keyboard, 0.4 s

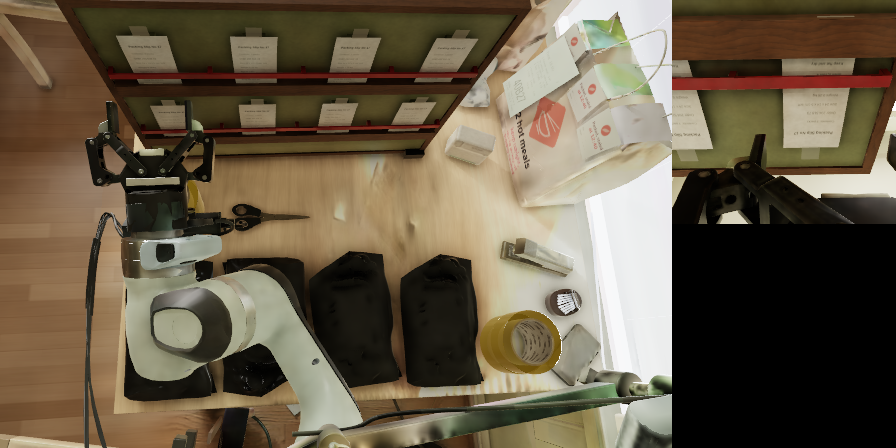R -160 566 306, -8 -30 95, -100 -1 -9, 88. Camera 899, 13 96 26, 99 -13 0

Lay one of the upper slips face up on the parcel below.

> a2 r2 w34
